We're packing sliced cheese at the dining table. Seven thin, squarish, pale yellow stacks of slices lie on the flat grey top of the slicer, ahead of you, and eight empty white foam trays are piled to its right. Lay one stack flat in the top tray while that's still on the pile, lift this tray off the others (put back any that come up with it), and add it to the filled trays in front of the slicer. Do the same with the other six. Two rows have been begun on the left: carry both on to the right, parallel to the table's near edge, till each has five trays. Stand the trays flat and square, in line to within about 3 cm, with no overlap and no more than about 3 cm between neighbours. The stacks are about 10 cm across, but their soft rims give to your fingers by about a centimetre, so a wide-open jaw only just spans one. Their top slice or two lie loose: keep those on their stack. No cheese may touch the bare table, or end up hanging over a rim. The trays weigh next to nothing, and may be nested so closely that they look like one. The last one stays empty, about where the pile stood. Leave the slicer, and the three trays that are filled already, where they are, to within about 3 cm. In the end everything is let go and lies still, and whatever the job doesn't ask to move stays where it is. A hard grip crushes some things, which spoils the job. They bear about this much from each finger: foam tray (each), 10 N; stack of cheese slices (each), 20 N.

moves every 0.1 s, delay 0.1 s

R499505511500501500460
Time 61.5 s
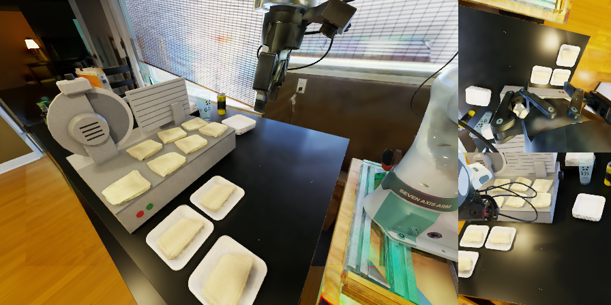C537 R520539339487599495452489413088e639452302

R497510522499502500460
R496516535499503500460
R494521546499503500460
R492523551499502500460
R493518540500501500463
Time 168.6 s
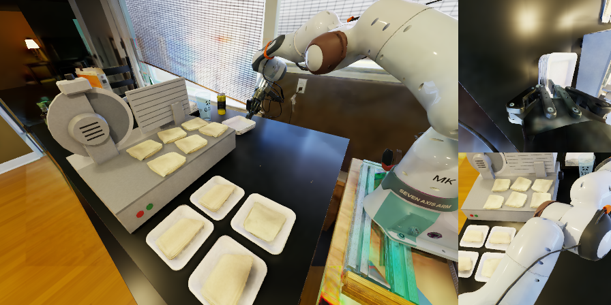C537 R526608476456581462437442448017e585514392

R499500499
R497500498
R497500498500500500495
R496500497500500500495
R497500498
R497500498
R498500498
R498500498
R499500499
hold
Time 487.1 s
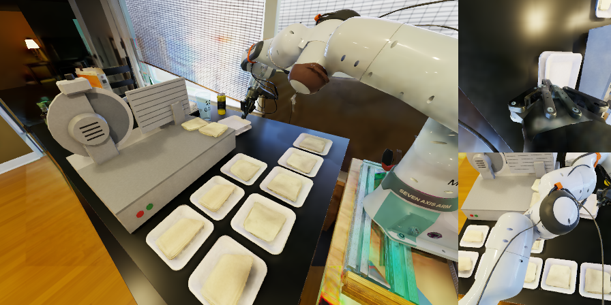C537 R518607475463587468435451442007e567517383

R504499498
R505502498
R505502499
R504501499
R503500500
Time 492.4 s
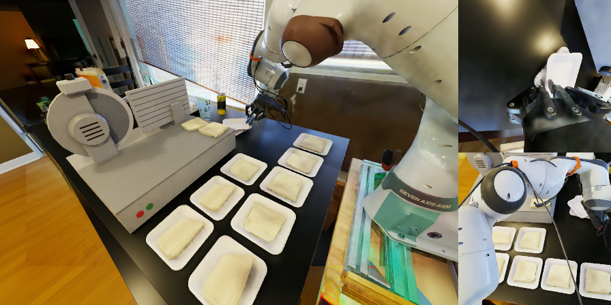C537 R524609463452588501412452502017e551494357

R513468499499501499500
R511450496498503496540
R507436491496506493540
R500424483494511491540
R494420476493514489540
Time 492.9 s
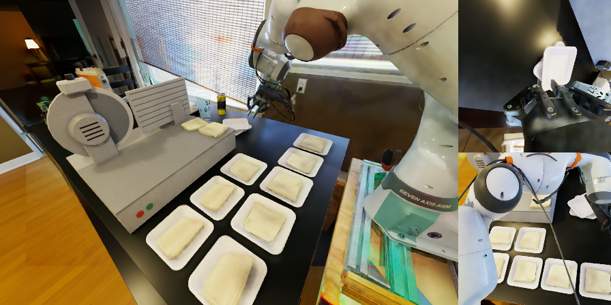C537 R528597467457590504410457503035e552490355

R486439464493514489540
R480461455493514490539
R477480450493513490529
R477494449493512490520
R478498452494512490510
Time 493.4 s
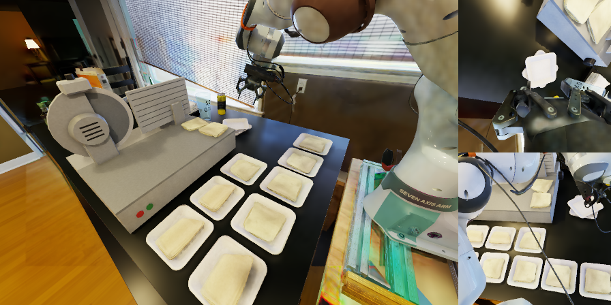C537 R517578456469595504407469518088e550482340

R479499455496512490500
R489499468497510492500
R490500470498510491500
R489501470499510491500
R485501466499511490500
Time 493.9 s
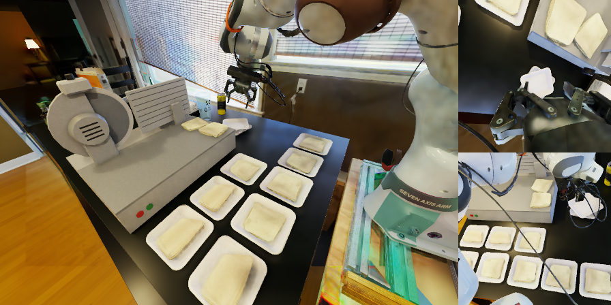C537 R507578444475597502407476527088e548482330

R489500472499509491500
R487500471499509490500
R486499470499510490500
R482498467498511489500
R487497474499509491500
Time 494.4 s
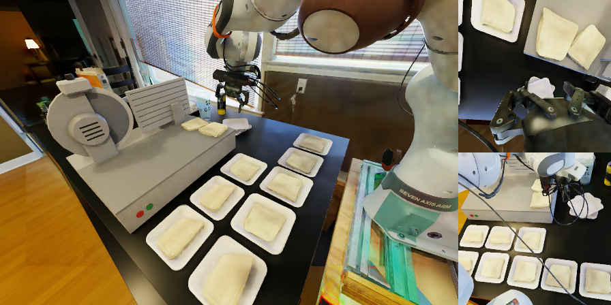C537 R497579432484599502408484536088e545484322

R485497473499509490500
R487497475498509490500
R488497475498509490500
R489496478498508491500
R493496482499507492500
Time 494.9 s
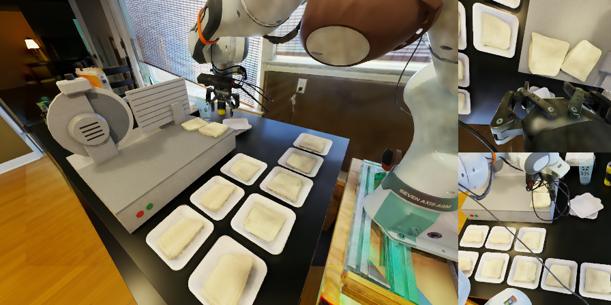C537 R488580423490600501410491542088e544487316

R496496485499506493500
R498495487499506493500
R500495488499506494500
R501495489499505494500
R501495490499505494500
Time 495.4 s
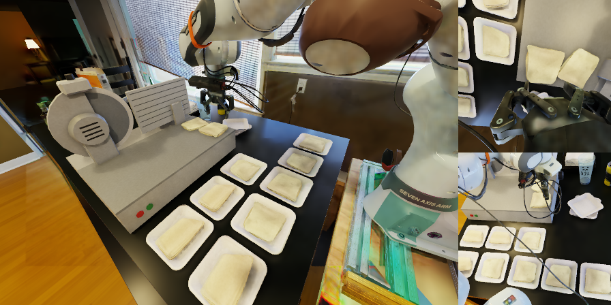C537 R484580419493600501411494546088e543488315

R501495490500505494500
R501495490500505494500
R503495491500504494500
R505495493500504495500
R506495495500503495500
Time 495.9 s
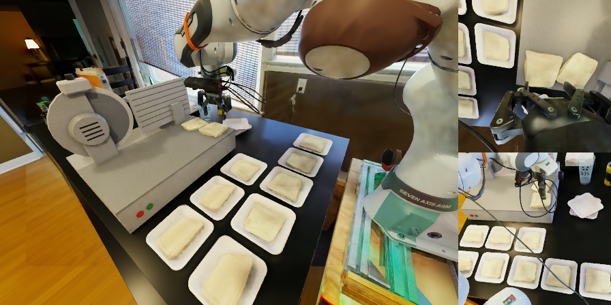C537 R482580417495600501412496547088e542489314

R507495496500503496500
R508494496500503496500
R508494496500503496500
R506495496500503496500
R503497497500502497500
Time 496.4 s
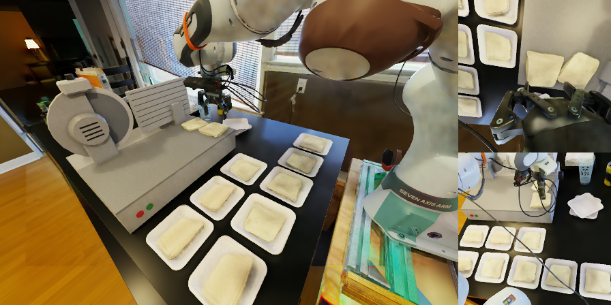C537 R483579416498600500412498548088e542489313

R501500499
R501501500
hold
hold
hold
